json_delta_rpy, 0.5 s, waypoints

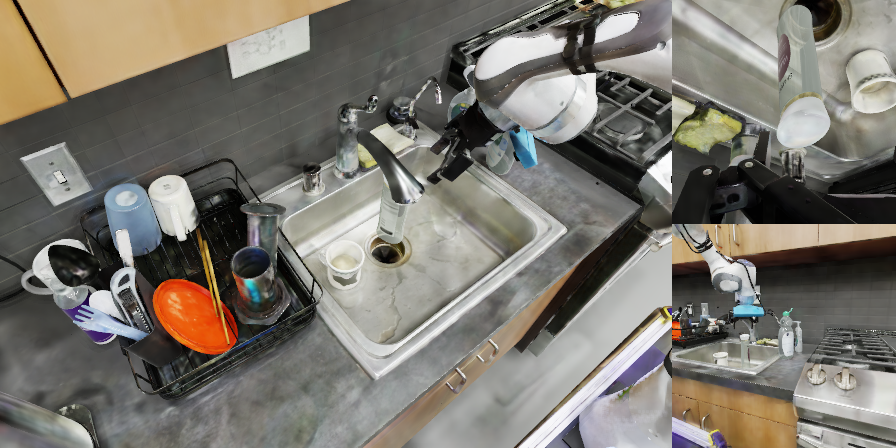R 544 -22 259, 36 36 -86, -67 74 3, 88. Camera 134 514 875, 51 -37 -78, -59 -81 0

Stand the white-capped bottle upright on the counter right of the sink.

{"arm": {"position": {"x": 22.1, "y": 5.7, "z": -21.7}, "rotation": {"roll": 1.1, "pitch": -3.3, "yaw": -2.9}}}
